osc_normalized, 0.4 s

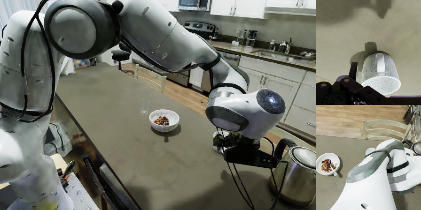R 575 -326 121, 38 28 -88, -57 82 1, 87. Camera -13 -503 617, 62 61 -49, 71 -70 3

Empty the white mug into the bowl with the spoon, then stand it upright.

[0.000, 0.000, 0.003, 0.000, 0.000, 0.000, -1.00]
